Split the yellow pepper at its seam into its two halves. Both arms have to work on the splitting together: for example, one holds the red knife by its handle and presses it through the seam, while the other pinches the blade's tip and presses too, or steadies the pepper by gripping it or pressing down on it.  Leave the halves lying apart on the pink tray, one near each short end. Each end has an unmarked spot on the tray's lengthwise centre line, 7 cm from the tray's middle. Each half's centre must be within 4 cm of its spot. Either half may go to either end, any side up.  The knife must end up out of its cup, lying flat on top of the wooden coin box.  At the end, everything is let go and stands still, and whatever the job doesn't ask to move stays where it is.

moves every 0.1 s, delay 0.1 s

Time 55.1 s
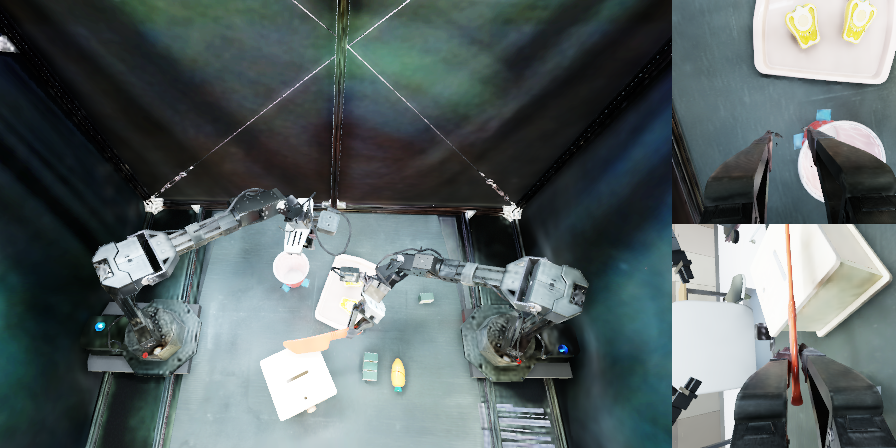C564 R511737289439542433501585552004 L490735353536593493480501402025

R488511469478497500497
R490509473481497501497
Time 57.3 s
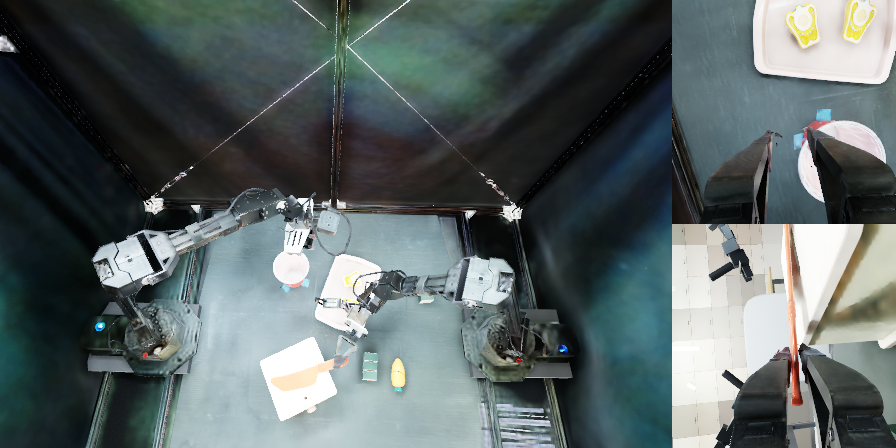C564 R504746274443512419502599513004 L490735353536593493480500402025

R501498501
R500498501
R500498501
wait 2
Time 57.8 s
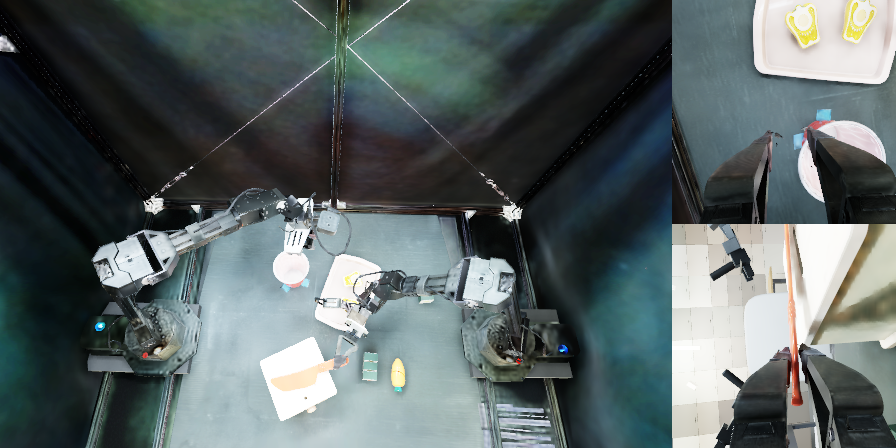C564 R504746274443512419502599513004 L490735353536593493480500402025

hold
hold
R499501502500501500540
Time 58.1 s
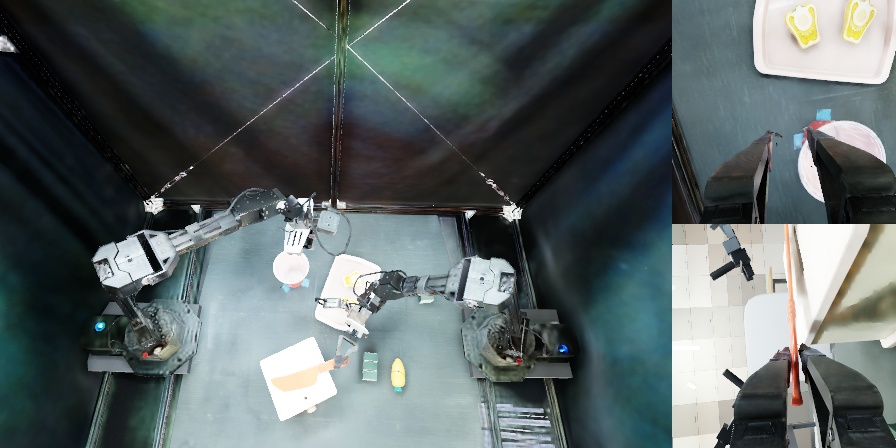C564 R504746274443512419502599513005 L490735353536593493480500402025

R500500501500500500540
R500500501500500500540
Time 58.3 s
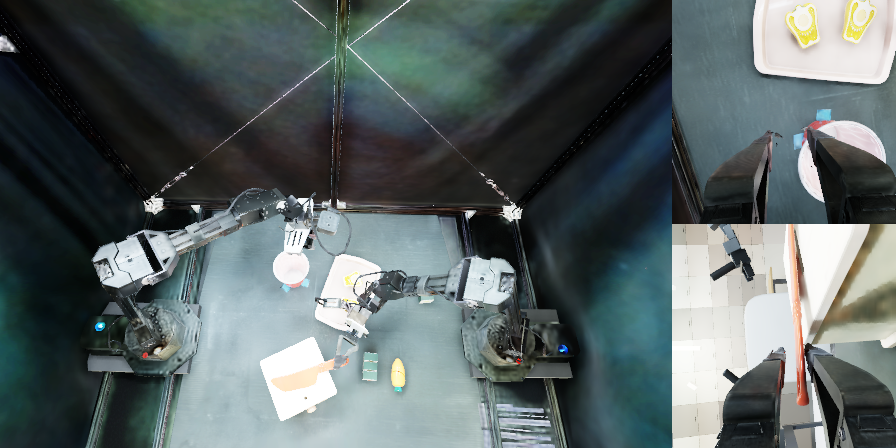C564 R504746274443512419502599513032 L490735353536593493480500402025

R500501500500500500522
R500500500500500500509
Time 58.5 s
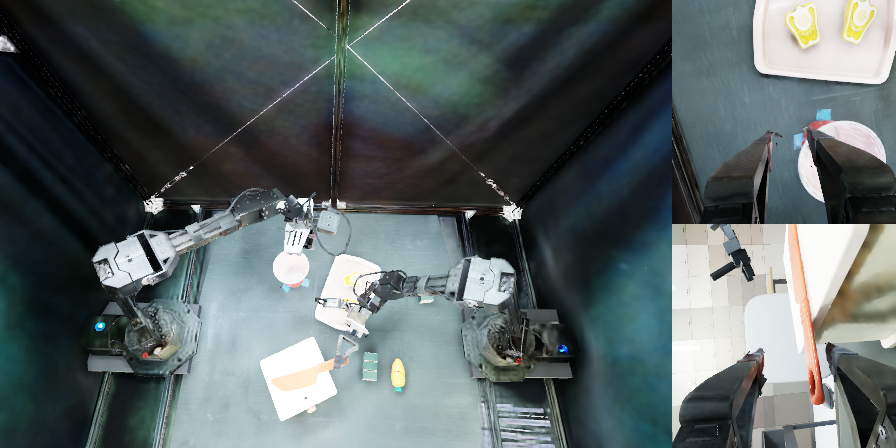C564 R504746274443512419502599513052 L490735353536593493480500402025

hold
hold
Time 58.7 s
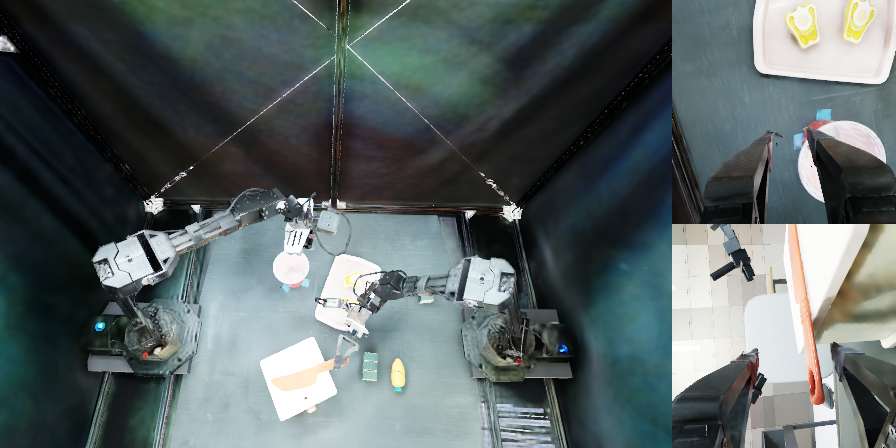C564 R504746274443512419502599513054 L490735353536593493480500402025

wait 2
R508501511
R516501522
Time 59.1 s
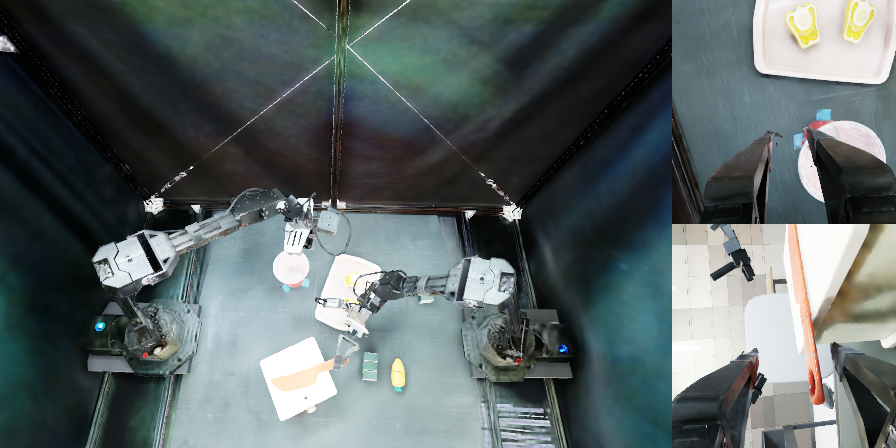C564 R505746274443512419502599513054 L490735353536593493480500402025

R513499522
R513497521
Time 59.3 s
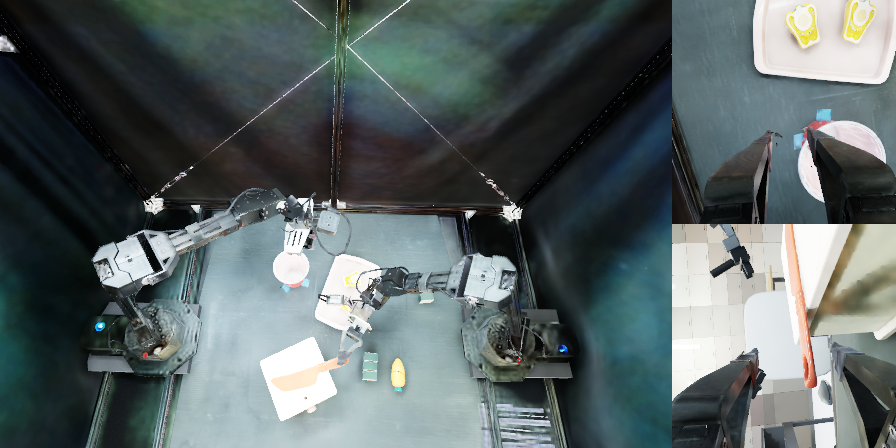C564 R508746279442512419502599513054 L490735353536593493480500402025

R513497517
R514497517
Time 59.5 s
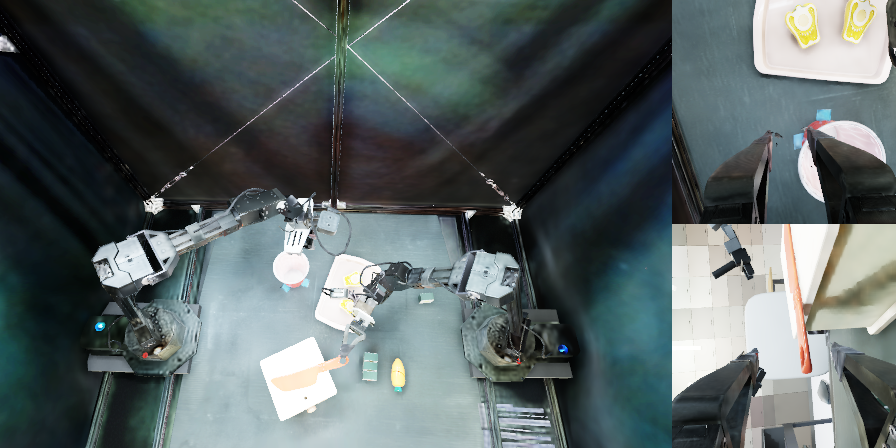C564 R510745281443512419502599513054 L490735353536593493480500402025

R510498515
R508488511
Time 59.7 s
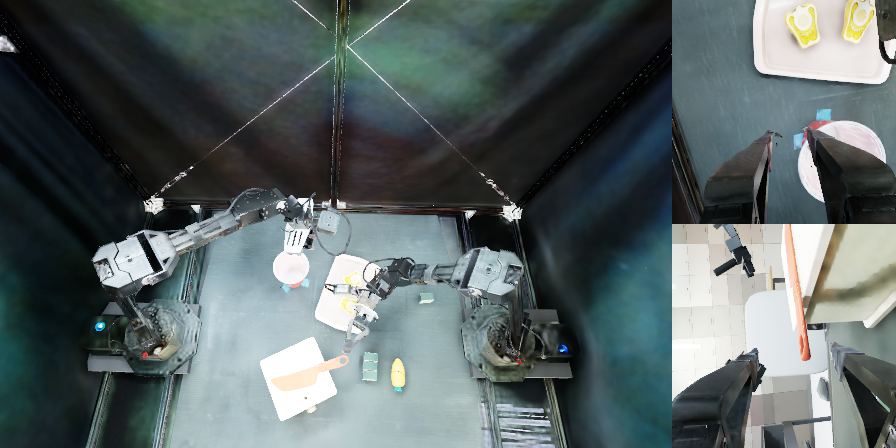C564 R512745284443512419502599513054 L490735353536593493480500402025

R507478509
R505481507
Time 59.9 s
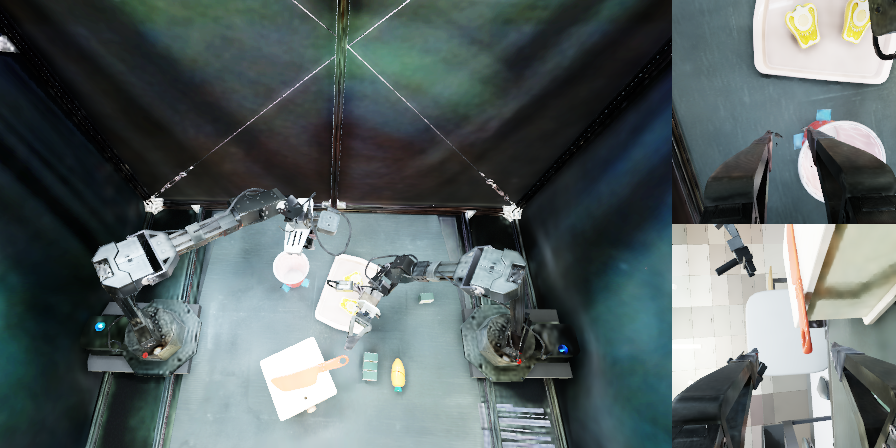C564 R513742286443512419501599514054 L490735353536593493480500402025

R503491504
R501499501
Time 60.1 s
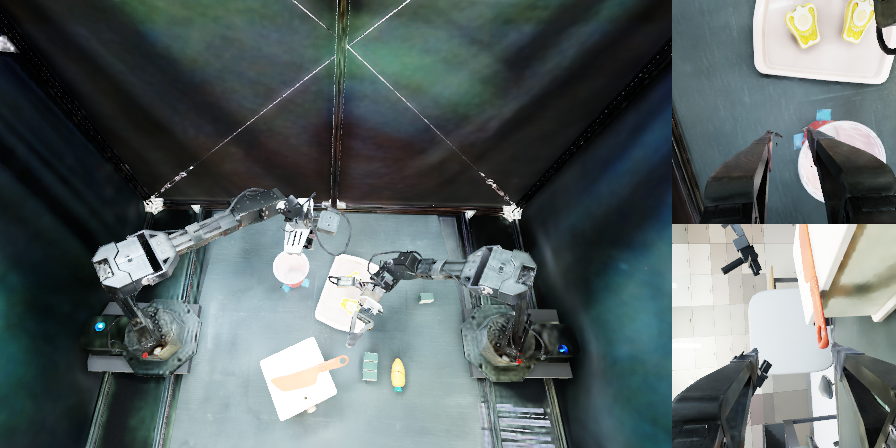C564 R513739287443512419501599514054 L490735353536593493480500402025

hold
hold
